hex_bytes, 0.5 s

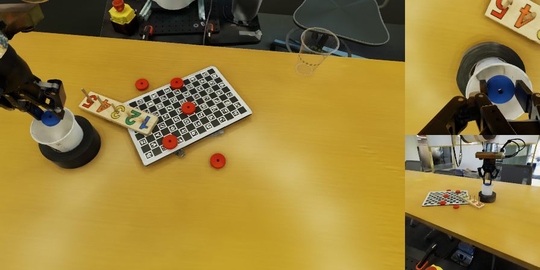R -309 415 255, 1 100 3, 100 -1 3, 36. Camera 543, 1 90 45, 100 -1 0

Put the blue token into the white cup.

7FD8079107FE7FB7F5FFF
